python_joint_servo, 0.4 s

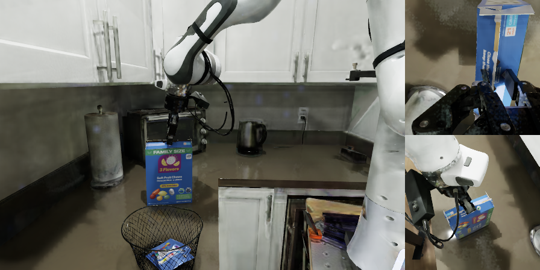R joints -16 14 -1 -121 6 148 -52, 611 -179 241, 22 -3 -98, -50 85 -14, 26. Camera 204 519 447, 36 -90 -23, -93 -37 0
arm.servo_j([-0.282, 0.251, -0.015, -2.106, 0.096, 2.592, -0.904])
arm.gripper.move(0.026)

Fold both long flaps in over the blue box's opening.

arm.servo_j([-0.294, 0.280, -0.010, -2.065, 0.154, 2.534, -0.925])
arm.gripper.move(0.014)
